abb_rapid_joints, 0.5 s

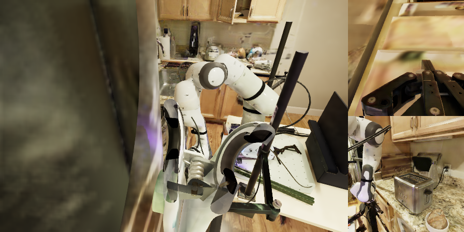R joints 27 52 22 -128 -116 135 149, 313 319 -156, 49 -9 -86, -3 99 -12, 0. Camera 118 853 759, 30 -77 -57, -93 -36 0
MoveAbsJ [26.7,52.1,21.6,-128.1,-116.2,135.2,149.0], vmax, fine, tool0;
g_MoveTo 0.5;

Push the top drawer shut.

MoveAbsJ [25.3,55.2,20.8,-121.5,-117.9,135.0,145.9], vmax, fine, tool0;
g_MoveTo 0.2;
